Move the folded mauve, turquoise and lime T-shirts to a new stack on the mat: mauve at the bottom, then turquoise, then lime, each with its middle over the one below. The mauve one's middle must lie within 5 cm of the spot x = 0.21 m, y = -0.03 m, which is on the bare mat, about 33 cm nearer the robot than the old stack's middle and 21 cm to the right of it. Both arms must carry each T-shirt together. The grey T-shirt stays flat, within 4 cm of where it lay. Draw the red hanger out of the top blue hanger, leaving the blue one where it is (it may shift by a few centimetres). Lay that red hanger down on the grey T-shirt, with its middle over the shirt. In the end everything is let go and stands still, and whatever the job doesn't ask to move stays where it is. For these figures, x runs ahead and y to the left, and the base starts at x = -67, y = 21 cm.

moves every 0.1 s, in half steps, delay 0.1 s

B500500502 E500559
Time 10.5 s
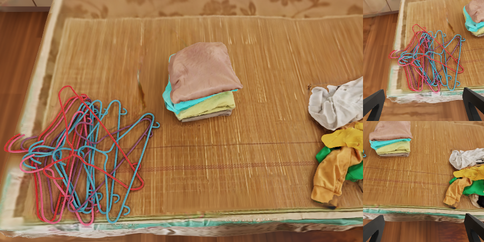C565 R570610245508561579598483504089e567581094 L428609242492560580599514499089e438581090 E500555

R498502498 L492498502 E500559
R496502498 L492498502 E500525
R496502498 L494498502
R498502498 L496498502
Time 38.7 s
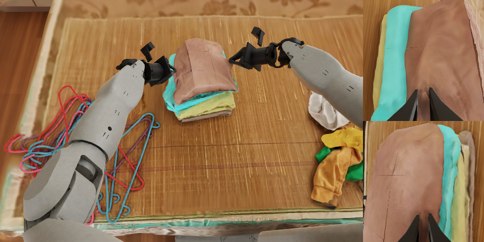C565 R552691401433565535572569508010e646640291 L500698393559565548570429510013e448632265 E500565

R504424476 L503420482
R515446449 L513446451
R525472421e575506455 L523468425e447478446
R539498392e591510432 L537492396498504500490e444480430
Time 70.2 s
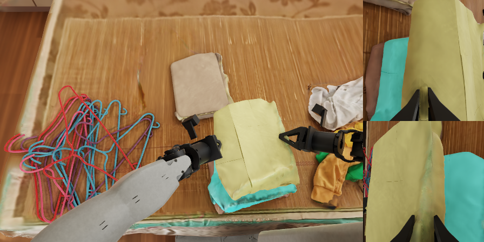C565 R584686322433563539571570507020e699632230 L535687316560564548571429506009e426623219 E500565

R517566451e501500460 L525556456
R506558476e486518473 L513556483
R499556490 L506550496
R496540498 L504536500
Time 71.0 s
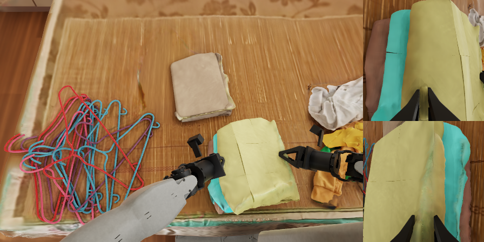C565 R587702314434564538571570506020e699633223 L539702309561564547570429507009e430629215 E500565

R496506496 L500506502
R496504496 L500504502
R496502496
R496502496
R496502496
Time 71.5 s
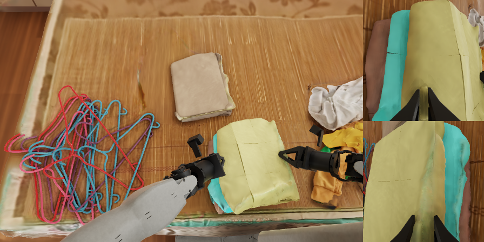C565 R587702314434564538571570506020e699633223 L539702309561564547570429507009e430629215 E500565

R496502496
R496502498
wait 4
R500502498500500500531 L500502500500500500540
R500502498500500500531 L500502500500500500540
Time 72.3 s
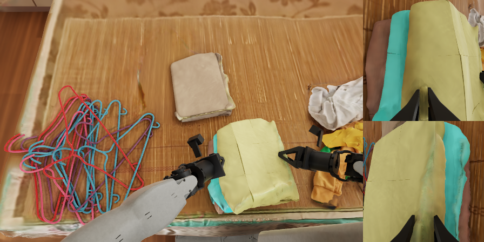C565 R588703314434565538572570506022e699633223 L539702309561564547570429506013e430629215 E500565

R500502498498502500527 L500500500500500500533
R500498504500502502507 L498504500500500502512
R502498506 L496504500
R506500506 L496504500
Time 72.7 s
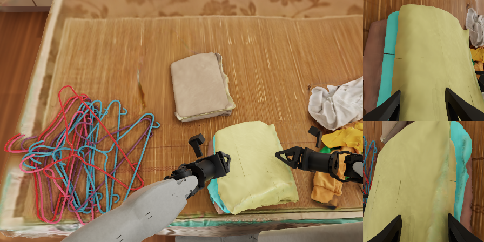C565 R587703313433564537571570506050e699633223 L540701309562563547569428505049e430629215 E500565

R506502504 L496504498
R504504502 L496504500
hold
hold
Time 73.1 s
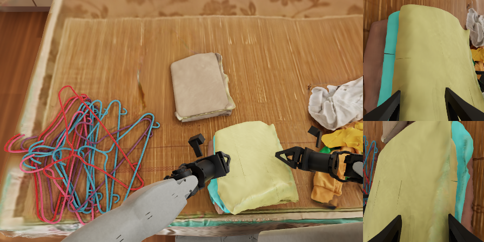C565 R587703313433564537571570507050e699633223 L540702309561563547570428506049e430629215 E500565

hold
hold
hold
R526476496 L474478492500500500483
R553452491 L449454485500500500483
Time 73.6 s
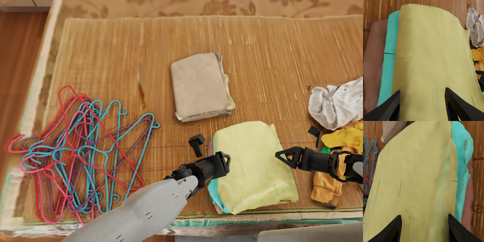C565 R587702313433564537571571506050e700632223 L539701309561564547570429506045e429628215 E500565

R574438505 L426440493500500500490
R583446520 L413444510
R570454531 L404454530499494508500
R558458536 L393464541497490512500
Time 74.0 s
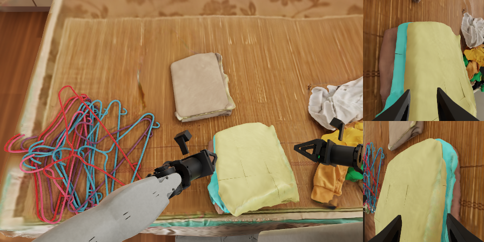C565 R599690316433564538570571506050e709620224 L527691309561564547570428507030e420615214 E500565

R540470527 L381482544495486518500
R527480520 L375492546496482524500
R513492511e502496498 L369508539494476528500e482458495
R504498504e498504496 L363518537494470530500e488470493
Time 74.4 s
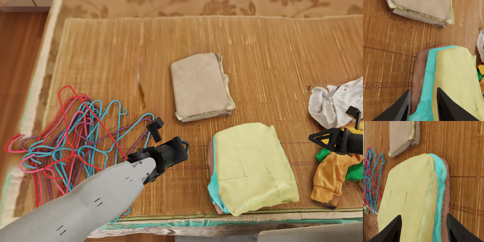C565 R607685321433564537571570506050e714612227 L505687317547573550577439517030e414602215 E500565

L364526531492470532500
R498504494 L370534519490472531500
R498506494 L370528527492470530500
R500506496 L369522535494470530500
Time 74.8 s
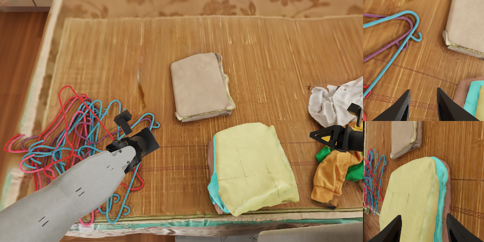C565 R607683323433564538571570507050e713612227 L478692323519583552583458536030e412598215 E500565

R500504498 L371518538494472530500
L375512542496472528500
L399512535497476522500
L418512529497480518500
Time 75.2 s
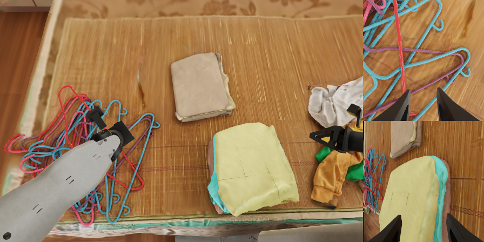C565 R607684322433564538571570506050e713612226 L452697329491587549581478554030e413599217 E500565

L445508520499486512500
L463502518501492508500
L483500511
L494500506
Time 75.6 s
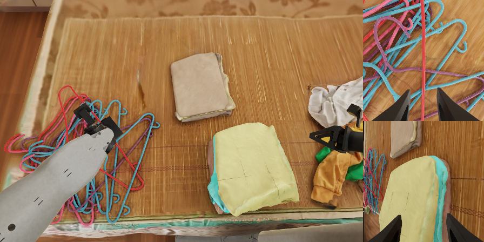C565 R607684322433564538571570506050e713613226 L442698332480586546578486561030e414602218 E500565

hold
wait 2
L490530523
L481562543
L483574551
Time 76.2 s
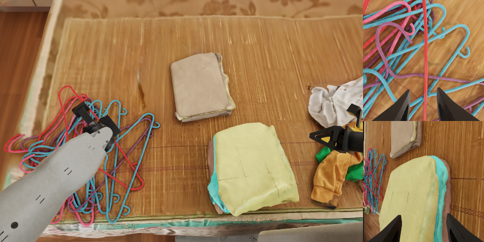C565 R607684322433564538571570506050e713613226 L439701335478586547578487561030e415605219 E500565

L493570544
L494558534
L494546530
L494534524
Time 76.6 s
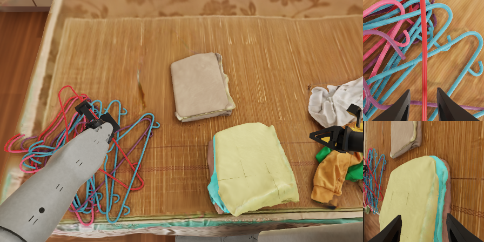C565 R607684322433564538571570506050e713613226 L437713343479586547578486562030e422617224 E500565

L493530518
L497520512
L499514508
L502506506
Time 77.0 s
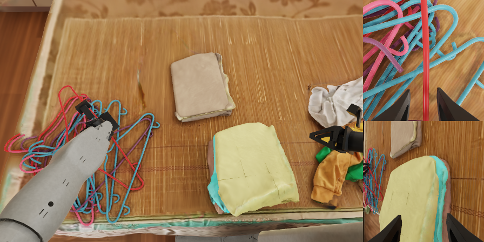C565 R607684322433564538571570506050e713613226 L434718346478586547577486562030e425621226 E500565

L504506502
L502504500
hold
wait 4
L500502500500500500469
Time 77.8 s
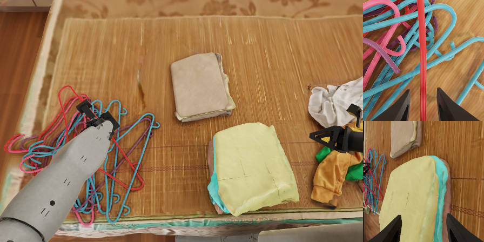C565 R607684322433564538571570506050e713613226 L435718346479586547577485562030e425622227 E500565

L502502500500500500469
L502502500500500500483
L502502500500500500495
L500502500500500500495
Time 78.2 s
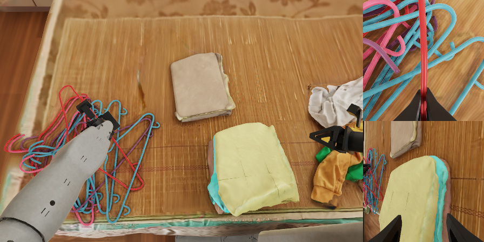C565 R607684322433564538571570506050e713613226 L435718346479586547577485562005e425622227 E500565

L500502500500500500495
L498492506500500506495
L495484510501500510495
L484480523501500508495
L476482532
L469482542
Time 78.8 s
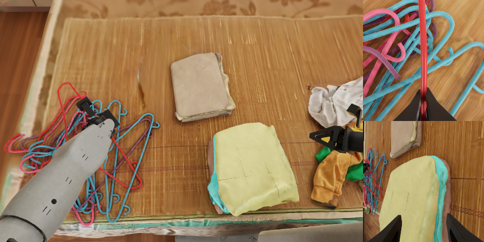C565 R607684322433564538571570506050e713613226 L434717348476585547578489561005e425622228 E500565

L463486544
L465486546
L467486546
L467484546
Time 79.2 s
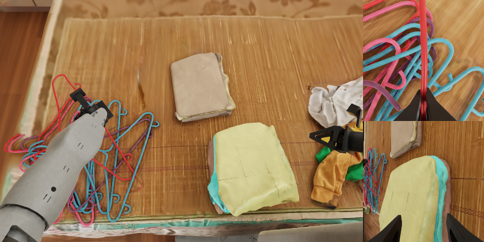C565 R607684322433564538571570506050e713613226 L427715356475585547579489561005e427623233 E500565

L467482544
L469466538
L474452534
L478438527
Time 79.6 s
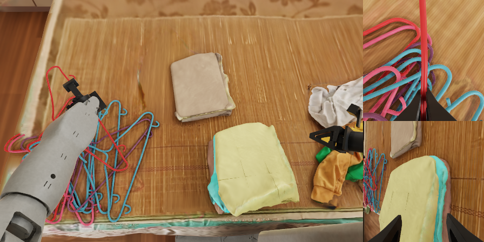C565 R607684322433564538571570506050e713613226 L422712363475585546579489561005e428622238 E500565

L478424523
L481434517
L485454511e492492495
L492480503e498502496
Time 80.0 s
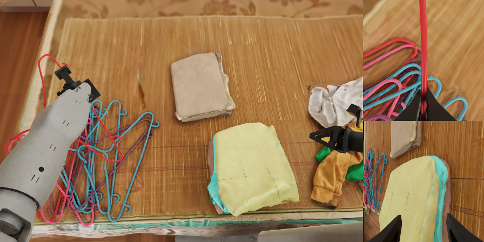C565 R607684322433564538571570506050e713613226 L419699367475585547578489561005e425619239 E500565

hold
L504508494
L504510494
hold
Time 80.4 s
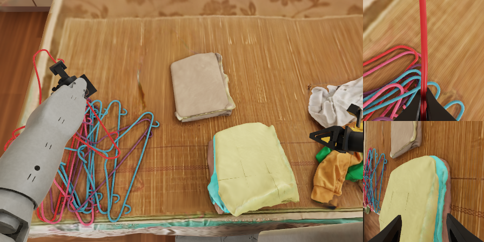C565 R607684322433564538571570506050e713613226 L418697368475584548578488561005e425619238 E500565

hold
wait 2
L549500519500498496495
L602502539501496490495
L647504556501498482495
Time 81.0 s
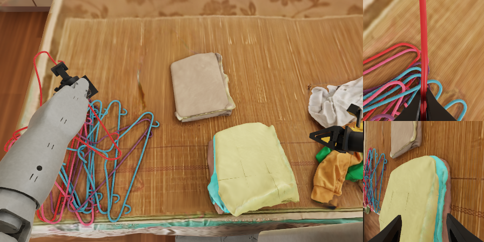C565 R607684322433564538571570507050e713613227 L420698368473585545577490563005e427620240 E500565

L656500563503500480495
L640498558503498482495
L636500558501498482495
L634500555501498484495
